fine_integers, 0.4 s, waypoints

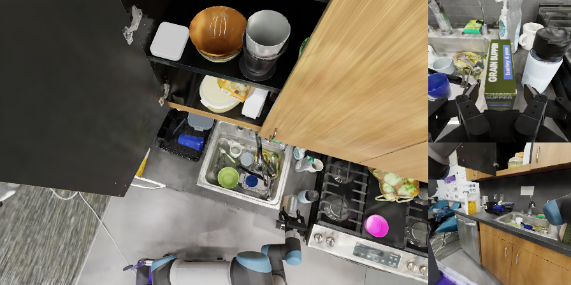R 525 -539 270, 82 -3 -58, -4 -100 0, 68. Camera 444 -122 1686, 26 6 -96, 20 -98 -1
52537,-53921,27009,27717,-577,14345,6802

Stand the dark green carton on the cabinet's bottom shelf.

53294,-53837,26567,27682,-583,14338,2178
